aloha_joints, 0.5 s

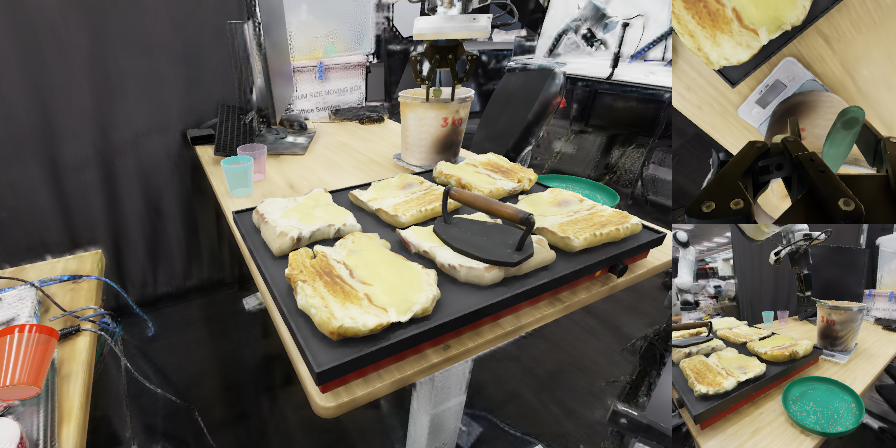R joints 4 37 -25 -85 8 128 34, 716 -228 214, 11 -19 -98, 82 57 -2, 49. Camera 205 528 382, 66 -57 -48, -66 -75 -2
[0.070, 0.640, -0.434, -1.483, 0.144, 2.233, 0.588, 0.55]

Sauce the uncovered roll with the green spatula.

[0.061, 0.666, -0.431, -1.455, 0.157, 2.249, 0.604, 0.31]
